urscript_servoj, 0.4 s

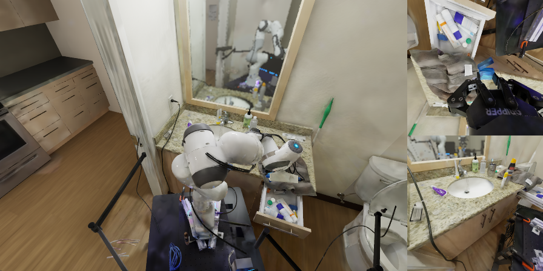R joints -39 -25 -45 -151 -3 136 -70, 95 -411 147, 27 -1 -96, 19 98 4, 40. Camera -487 50 1028, 73 -8 -67, -11 -99 0
servoj([-0.6866, -0.4399, -0.7917, -2.6364, -0.0496, 2.3711, -1.2236])
rq_move(138)

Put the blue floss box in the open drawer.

servoj([-0.5304, 0.1761, -1.1273, -2.2945, 0.6444, 2.3443, -1.8023])
rq_move(254)
